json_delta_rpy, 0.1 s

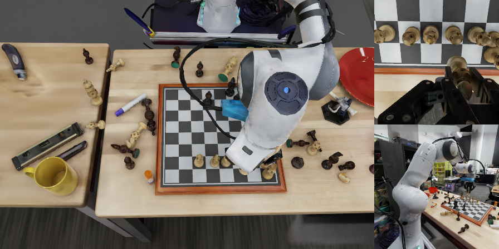R 701 7 116, 0 0 -100, 0 100 0, 25. Camera 947 -159 844, -45 1 -89, 2 100 1

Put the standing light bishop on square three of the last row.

{"arm": {"position": {"x": -0.1, "y": 0.0, "z": -7.3}, "rotation": {"roll": -0.2, "pitch": 0.2, "yaw": 0.0}, "grip": 0.00}}
